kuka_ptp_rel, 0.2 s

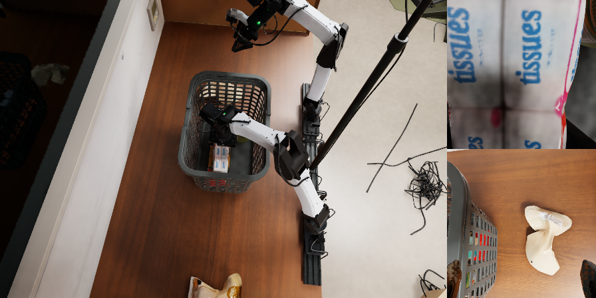R joints -22 92 111 -78 -21 -15, 361 -333 345, 58 15 -80, 3 -99 -17, 83. L joints -35 126 111 -67 6 54, 377 -26 112, 6 -17 -98, -100 -3 -5, 59. Camera 324 595 1235, 3 -47 -88, -99 -11 2

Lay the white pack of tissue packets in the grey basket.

R: GRIP(84.4)
L: PTP_REL {A1 0.01, A2 -0.25, A3 -0.22, A4 0.23, A5 -0.11, A6 0.29}
L: GRIP(52.5)
